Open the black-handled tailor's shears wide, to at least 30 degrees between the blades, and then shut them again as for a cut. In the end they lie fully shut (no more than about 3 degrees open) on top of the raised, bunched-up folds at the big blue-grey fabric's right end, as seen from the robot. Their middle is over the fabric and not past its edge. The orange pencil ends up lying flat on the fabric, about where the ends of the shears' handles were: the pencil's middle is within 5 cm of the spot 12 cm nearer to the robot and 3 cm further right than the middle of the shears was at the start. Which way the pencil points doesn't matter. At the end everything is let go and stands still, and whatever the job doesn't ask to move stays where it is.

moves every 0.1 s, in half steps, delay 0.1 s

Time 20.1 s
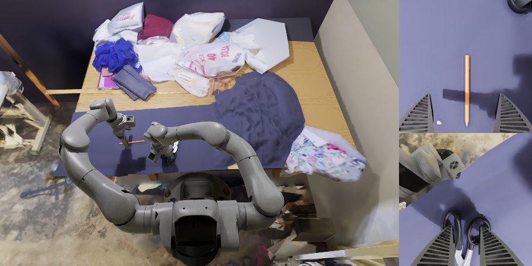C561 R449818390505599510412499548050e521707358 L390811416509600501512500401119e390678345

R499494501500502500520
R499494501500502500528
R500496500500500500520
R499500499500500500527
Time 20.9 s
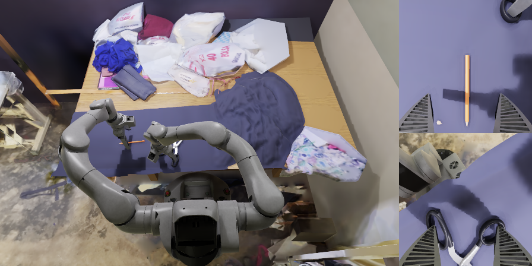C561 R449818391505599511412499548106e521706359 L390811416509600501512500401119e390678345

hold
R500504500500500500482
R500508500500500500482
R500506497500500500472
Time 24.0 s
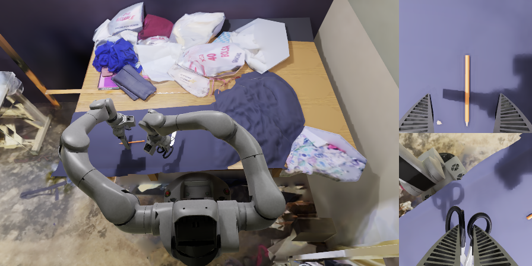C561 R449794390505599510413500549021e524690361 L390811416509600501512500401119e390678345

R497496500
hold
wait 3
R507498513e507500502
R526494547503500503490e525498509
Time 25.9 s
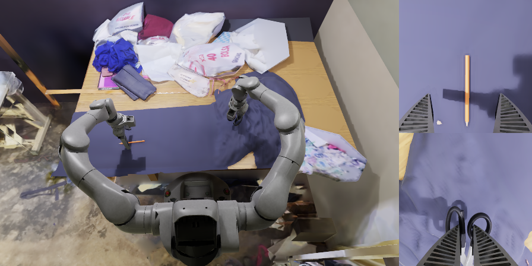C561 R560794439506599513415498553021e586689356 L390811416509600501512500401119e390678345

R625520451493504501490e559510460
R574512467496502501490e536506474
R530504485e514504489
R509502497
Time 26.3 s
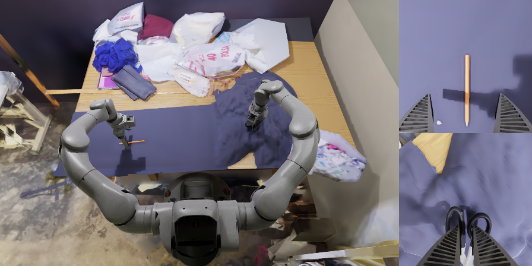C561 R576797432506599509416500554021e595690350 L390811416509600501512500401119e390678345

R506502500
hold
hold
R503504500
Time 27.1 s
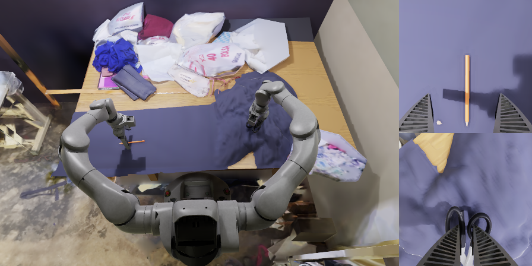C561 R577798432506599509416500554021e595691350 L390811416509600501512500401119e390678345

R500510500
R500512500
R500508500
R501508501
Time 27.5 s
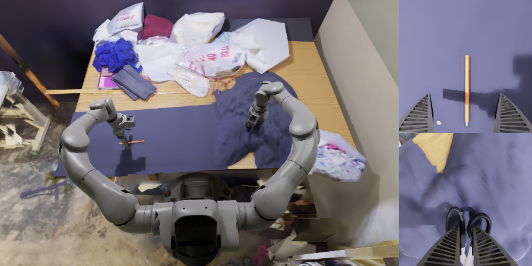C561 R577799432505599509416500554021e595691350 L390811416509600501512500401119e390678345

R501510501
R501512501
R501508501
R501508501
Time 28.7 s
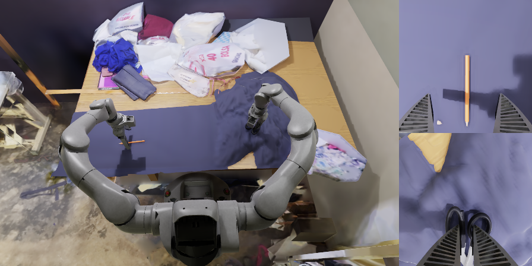C561 R577803432505599509416499554021e595693350 L390811416509600501512500401119e390678345

R500500500
R500500500
R500500500
R501498499
R501496499
hold
R503498500500500500514
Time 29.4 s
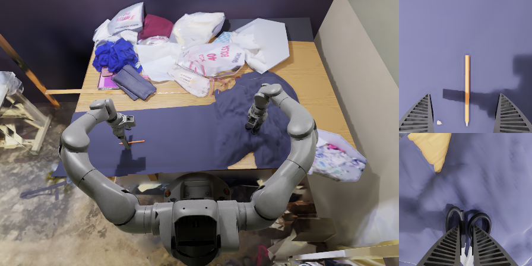C561 R577803432505599509416500554021e595693350 L390811416509600501512500401119e390678345

R503498500500500500510
R501498499500500500509
hold
hold
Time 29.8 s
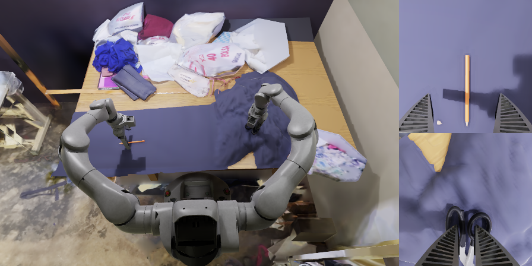C561 R577803432505599510416499554028e595693350 L390811416509600501512500401119e390678345

hold
R500494500
R500486500
R497476497
R496470496
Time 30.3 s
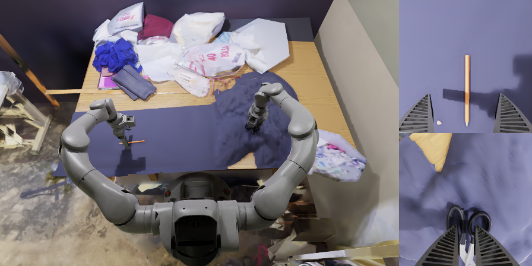C561 R577801432506599510416500554028e595692350 L390811416509600501512500401119e390678345

R496458496
R494450494
R489436486500500500537
R483428477500500500537
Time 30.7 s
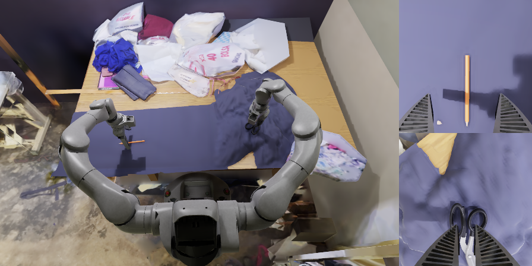C561 R576792431506599509416500554037e597687348 L390811416509600501512500401119e390678345

R479424470501500501540
R478422463501502501540e520434466
R478432463501502501540e515434469
R473430476506500500529
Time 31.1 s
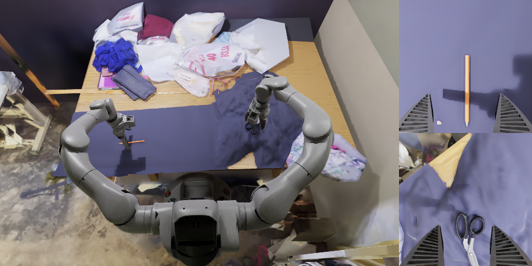C561 R572779422505600508416500554098e601679343 L390811416509600501512500401119e390678345

R483460486503500500515
R494486497500502500505
hold
hold
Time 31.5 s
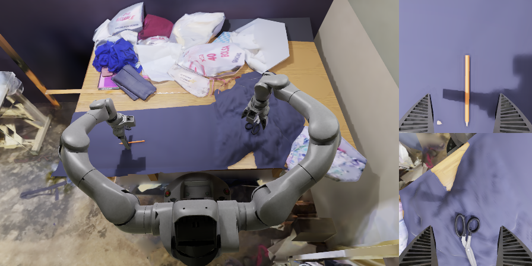C561 R570772420505599509416499554118e602673340 L390811416509600501512500401119e390678345

hold
hold
L503502500500500500460
L507504499500500500460
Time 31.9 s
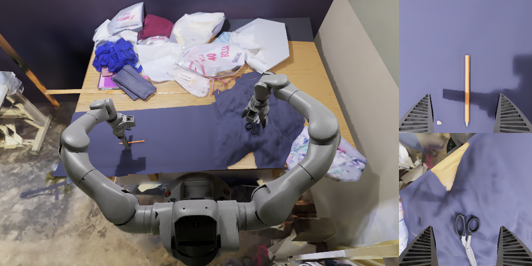C561 R570772420505599509416500554118e602673340 L390811416509600501512500401109e391678345

L510506499500500500460
L508508500500500500460
L510508499500500500460
L510508499500500500484
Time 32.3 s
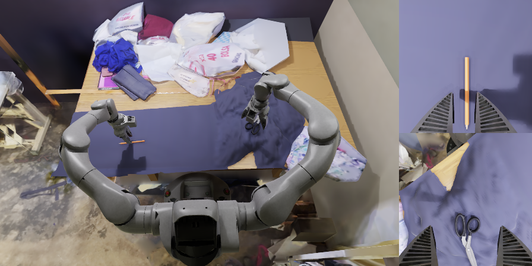C561 R570772420505599509416500554118e602673340 L392812416509600501512500401033e391678345

L510508499
L510508499
L511508497
L511508497
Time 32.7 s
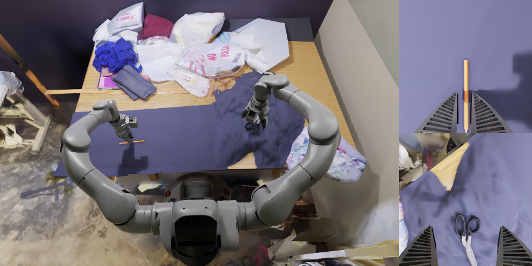C561 R570772420505599509416500554118e602673340 L393814415509600501512500401023e391678345

L510508499
L511508500
L508510500
L504512499
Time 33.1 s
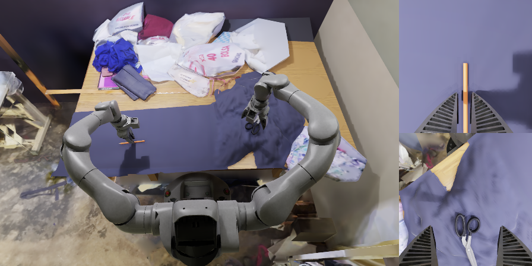C561 R570772420505599509416500554118e602673340 L395815415509600501512500401023e392679346

L501512499
L501510501
L501510501
L501510501
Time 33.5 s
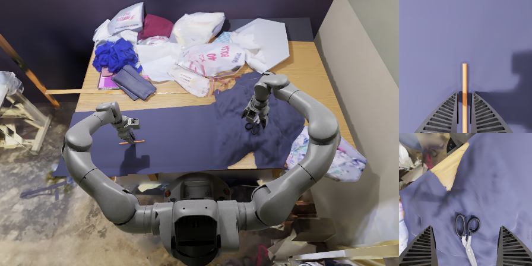C561 R570772420505599509416500554118e602673340 L395817415508600501512500401023e392680346

L504510501
L504510501
L503508500
L503506500
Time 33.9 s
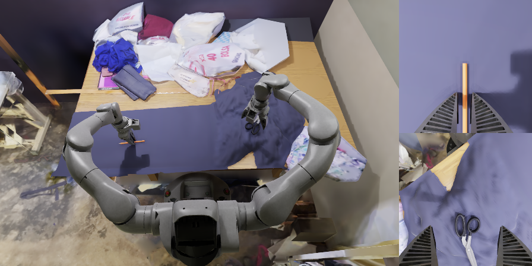C561 R570772420505599509416500554118e602673340 L395819415508600501512500401023e392681347

L500500500
hold
L500498500
L501498499
L500498497
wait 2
L497500500500500500495
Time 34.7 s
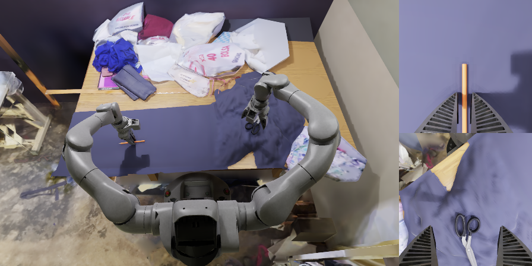C561 R570772420505599509416500554118e602673340 L395818415509600501512500401023e392681347

L497500500500500500495
L499500499500500500493
L499500499500500500493
L500500500500500500494
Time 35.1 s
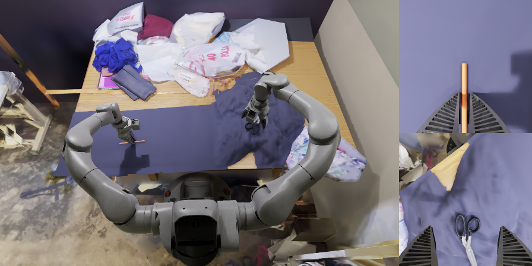C561 R570772420505599509416500554118e602673340 L395818415509600501512500401013e392681347

L500500500500500500495
L500500500500500500495
L500500500500500500495
L500500500500500500495
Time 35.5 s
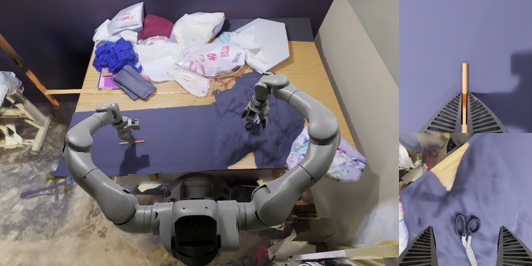C561 R570772420505599509416500554118e602673340 L395818415509600501512500401007e392680346

L500500500500500500495
L500494500500500500507
L500488500
L500476500
L499468499
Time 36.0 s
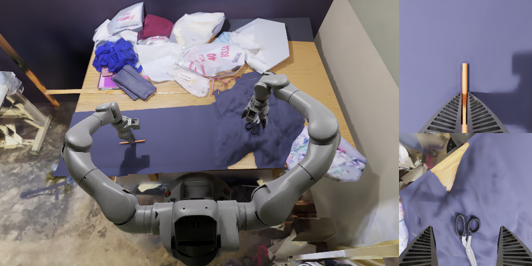C561 R570772420505599509416500554118e602673340 L396816415509600501512500401007e391679346

L497462500
L496460501
L496476501
L496492501
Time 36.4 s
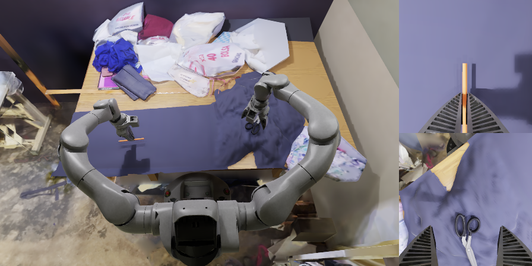C561 R570772420505599509416500554118e602673340 L396810415509600501512500401007e391676344

L496500499
L496500499
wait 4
L518500504e503498503
L571504515506498494500e511496509
L641510522509498489500e520494514
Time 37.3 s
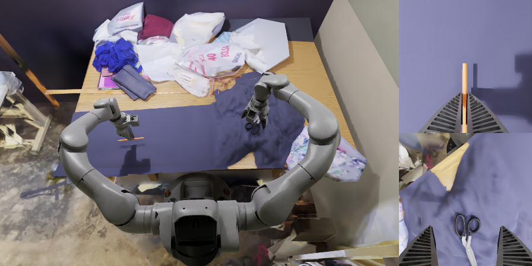C561 R570772420505599509416500554118e602673340 L398810416510600502513501401007e391675344

L691512510509498486500e529494522
L718516480506498486500e536494526
L716520438500500492500e542494526
L694520398496504499500e545494526
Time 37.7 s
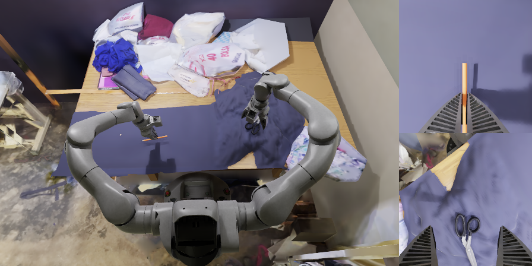C561 R570772420505599509416500554118e602673340 L442812415519598509516506401007e398673349

L656520365491510506500e544496525
L612516352491514511500e541498522
L571512358493516515500e537498517
L538506385494516514500e531500515
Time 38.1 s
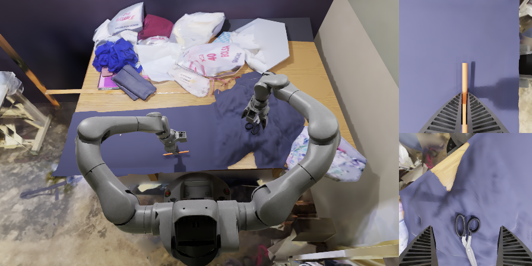C561 R570772420505599509416500554118e602673340 L465814391515599504510502401007e404672352

L518502427496512510500e520500509
L508502468499506504500e508502503
L504502490
L504500496
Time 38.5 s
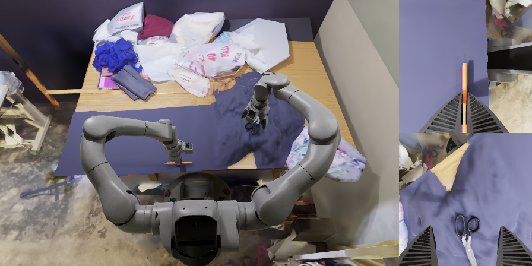C561 R570772420505599509416500554118e602673340 L468815379509600501503501400007e408672354

L504500496
L504500496
L504500496
L504500499
hold
L501504499
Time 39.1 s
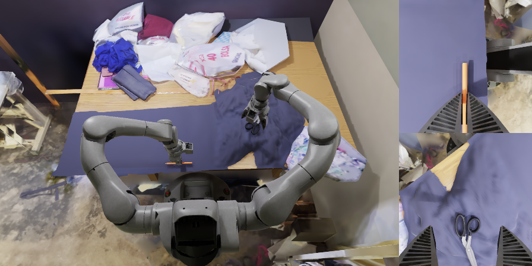C561 R570772420505599509416500554118e602673340 L469815378509600501503501400007e408672354

L500508500
L500510500
L501510501
L500510503
L500510503
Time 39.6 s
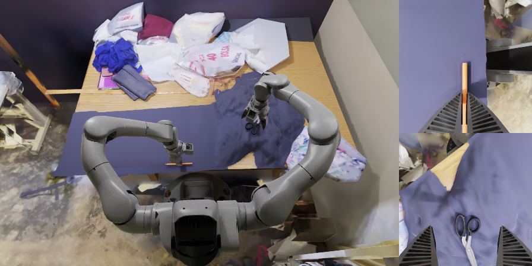C561 R570772420505599509416500554118e602673340 L469816378509600501503500400007e408673354

L500510503
L500510503
L500508503
L500506503
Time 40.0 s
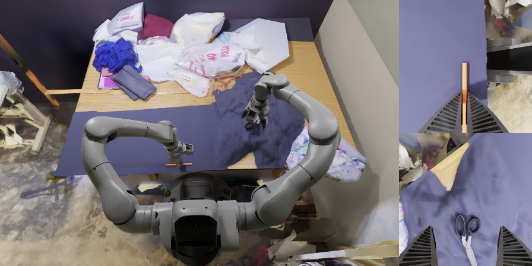C561 R570772420505599509416500554118e602673340 L469818378509600501503500400007e408674355

L500504503
L500504503
L501504504
L500502503
L500500500
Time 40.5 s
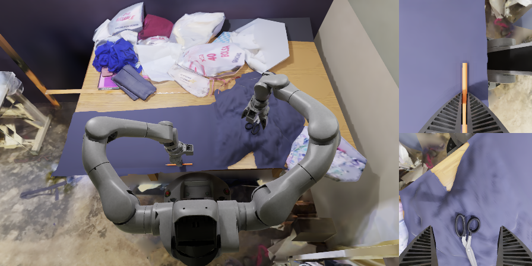C561 R570772420505599509416500554118e602673340 L469818378509600501503501400007e409674355

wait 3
L500500500500500500514
L500498500500500500506
L500496500500500500510
L500496500500500500507
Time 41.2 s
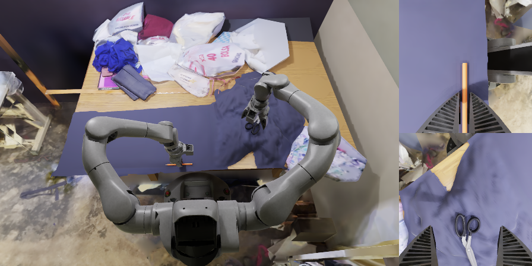C561 R570772420505599509416500554118e602673340 L469818378509600501503501400016e409674355

L500488500500500500510
L500482500500500500506
L492466500500500500519
L483452500500500500517
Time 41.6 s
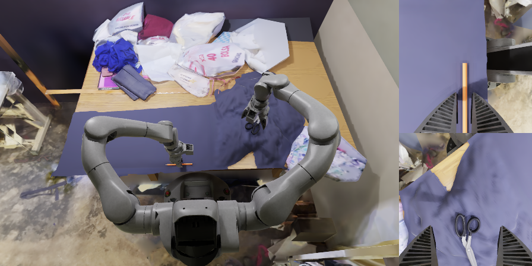C561 R570772420505599509416500554118e602673340 L469816378509600501503501400030e408672354

L469434502500498500539
L458422502500498500532
L450418506501500501540
L448420506501500501532
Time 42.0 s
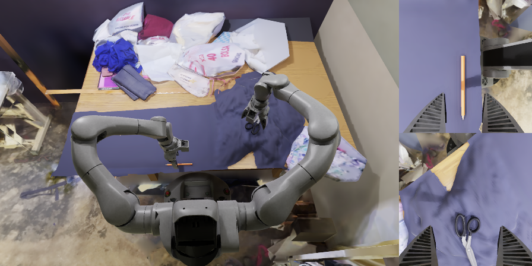C561 R570772420505599509416500554118e602673340 L463804377509600500503500400077e402664348

L453430506503498500536
L462438507503498500523
L480464505501500499510
L494486506
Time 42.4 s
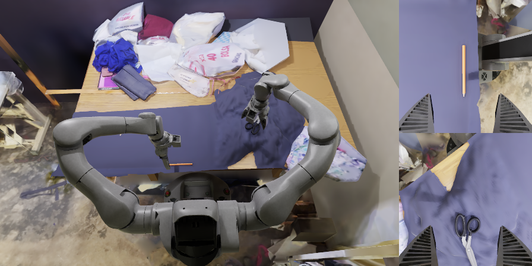C561 R570772420505599509416500554118e602673340 L454792377509600501503500400119e395656339

hold
hold
hold
hold
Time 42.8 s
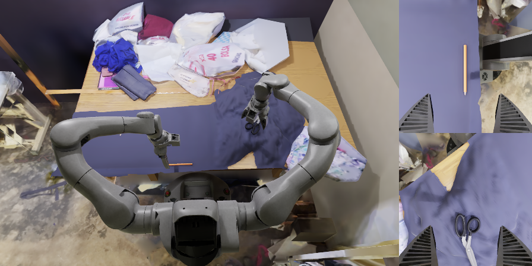C561 R570772420505599509416500554118e602673340 L454791378509600501503501400119e394656338

hold
hold
hold
hold
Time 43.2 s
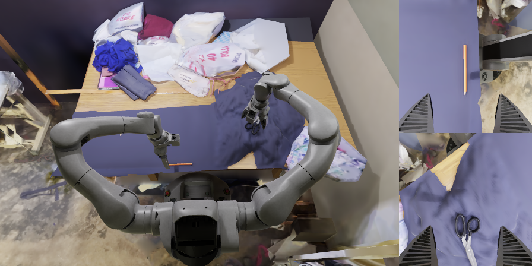C561 R570772420505599509416500554118e602673340 L454790378509600501503501400119e394656338

hold
hold
hold
hold
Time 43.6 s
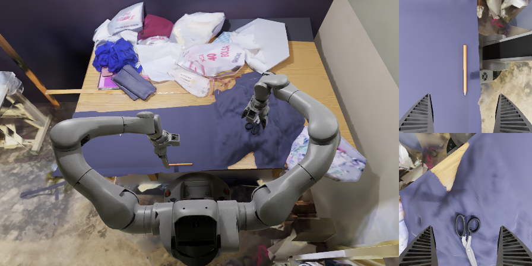C561 R570772420505599509416500554118e602673340 L454790378509600501503501400119e394656338

hold
hold
hold
hold
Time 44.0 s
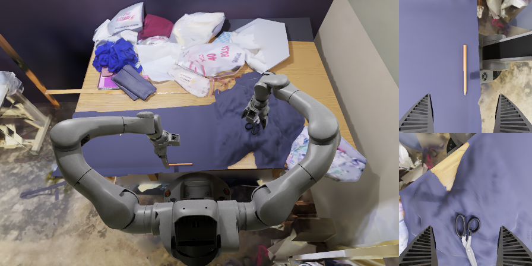C561 R570772420505599509416500554118e602673340 L454790378509600501503501400119e394656338

done
